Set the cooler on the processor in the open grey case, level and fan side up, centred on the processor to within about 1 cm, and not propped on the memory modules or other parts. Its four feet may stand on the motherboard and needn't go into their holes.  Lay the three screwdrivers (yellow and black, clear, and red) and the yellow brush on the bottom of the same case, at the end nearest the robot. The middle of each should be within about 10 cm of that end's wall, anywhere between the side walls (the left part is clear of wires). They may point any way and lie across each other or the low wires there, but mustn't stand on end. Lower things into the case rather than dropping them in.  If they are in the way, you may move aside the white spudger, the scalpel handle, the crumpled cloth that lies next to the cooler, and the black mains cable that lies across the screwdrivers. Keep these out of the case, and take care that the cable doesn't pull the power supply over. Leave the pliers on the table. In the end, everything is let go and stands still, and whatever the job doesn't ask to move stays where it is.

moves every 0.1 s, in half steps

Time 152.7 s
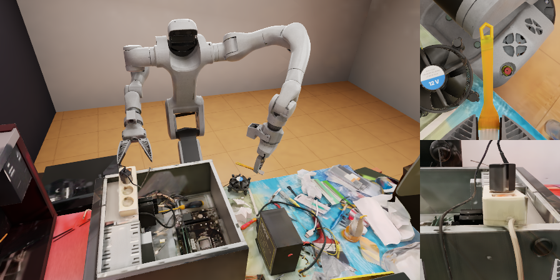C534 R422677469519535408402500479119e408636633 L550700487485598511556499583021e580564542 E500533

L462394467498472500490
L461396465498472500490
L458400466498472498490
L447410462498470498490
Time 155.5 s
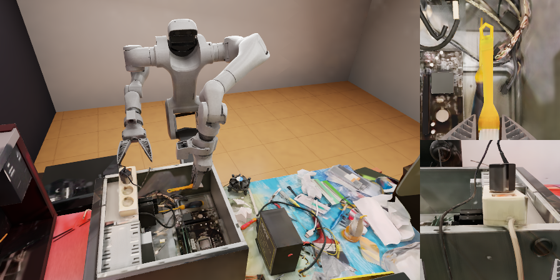C534 R422677469519535408402500479119e408636633 L482690451481598507478489597021e533566511 E500533

L491580523516500503490
L489576524517500506490
L488568526517500506490
L489558524514500503490
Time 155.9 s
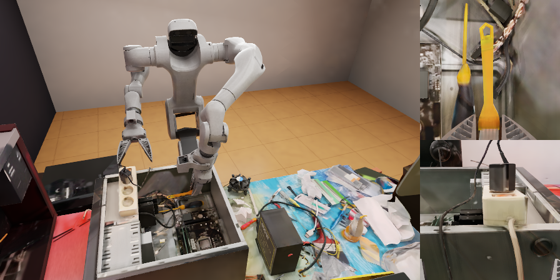C534 R422677469519535408402500479119e408636633 L480705456477596518478476595021e528578506 E500533

L489546520512500503490
L493532515508500502490
L496528509
L498526508
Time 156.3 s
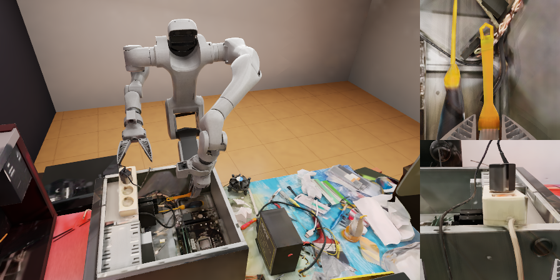C534 R422677469519535408402500479119e408636633 L479710459476594523478472593021e526583505 E500533

L499524504
L499516504
L499514504
L500514502
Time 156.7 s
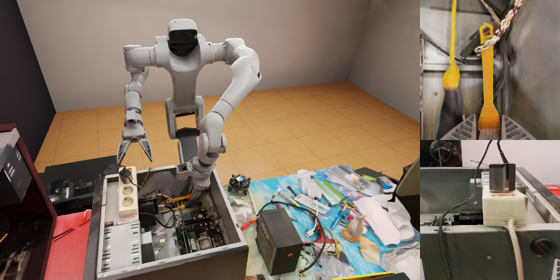C534 R422677469519535408402500479119e408636633 L479713460476594522478472593021e526585505 E500533

L499516504
L499516504
L499516504
L500514502
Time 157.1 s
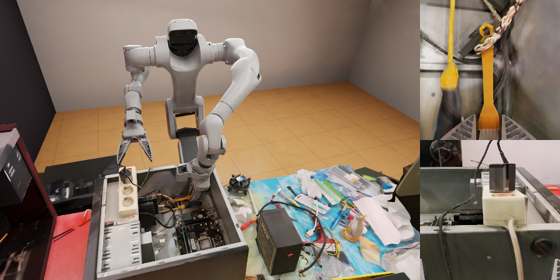C534 R422677469519535408402500479119e408636633 L478715460476594523478472593021e526586505 E500533

L500508502
L500506502
L500504500500500500514
L500504500500500500510
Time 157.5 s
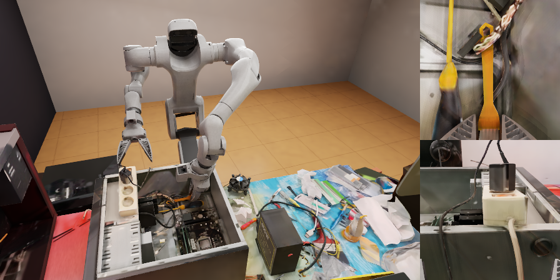C534 R422677469519535408402500479119e408636633 L478716461476594523478472593024e526587505 E500533

L500504500500500500509
hold
hold
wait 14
L510460484495500497500
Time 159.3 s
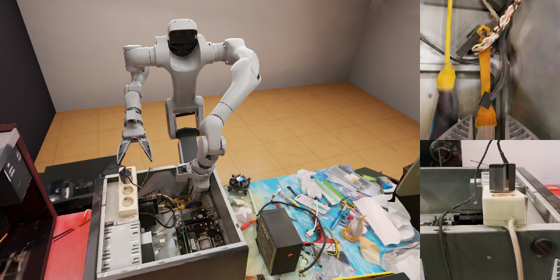C534 R422677469519535408402500479119e408636633 L478715460476595523478472594028e526585505 E500533

L517416467491500496500
L520386455481500494500
L520384453475500494500
L518380465477498495500e548414533
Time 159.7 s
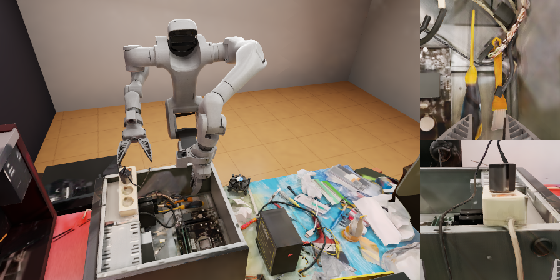C534 R422677469519535408402500479119e408636633 L481696453480597510478485596029e531571509 E500533

L516378473480498496500e543424536
L518380481483498494500
L520380484483498494500
L536404496487488495500
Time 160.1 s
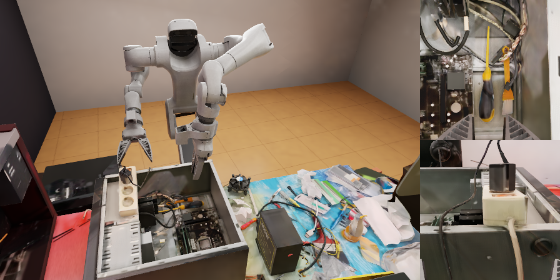C534 R422677469519535408402500479119e408636633 L483676450482598500477496597029e537558515 E500533

L554430504493476496500
L571464511498468498500e557484529
L575482512500466498500e558496523
L560496515502474498500
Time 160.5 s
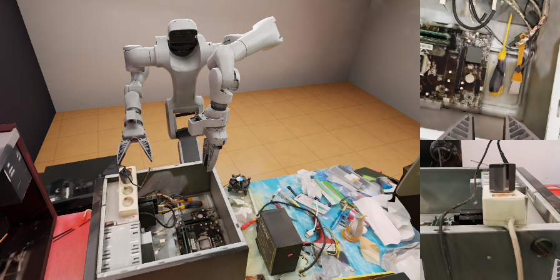C534 R422677469519535408402500479119e408636633 L497667452485599494457500590029e547553522 E500533

L558500517502474500500
L566498518502470500500
L562500518502474498500e524484524
L560500517502474498500e515478526
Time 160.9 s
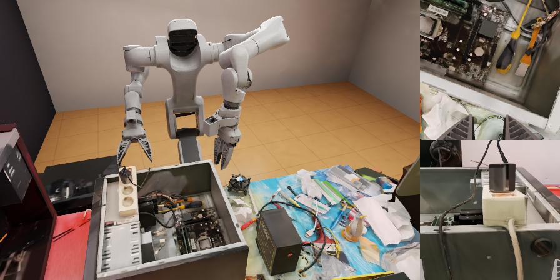C534 R422677469519535408402500479119e408636633 L507668455487599493443498582029e554553525 E500533

L564490508500470500500
L558490508500474500500
L563496514502474500500
L568498519502470498500e516480528
